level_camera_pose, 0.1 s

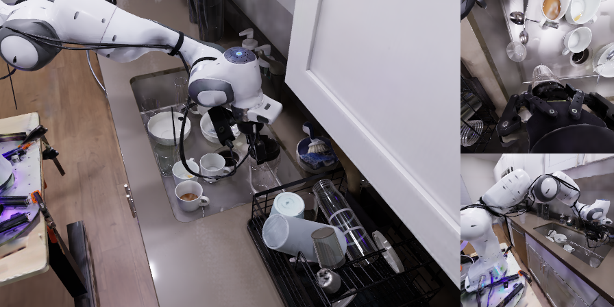R 75 776 758, 15 99 5, -28 0 96, 86. Camera 805, 0 72 70, 100 0 0
R519694440515599505472500596086

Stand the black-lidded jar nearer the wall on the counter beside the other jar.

R504683442514599505469500595046
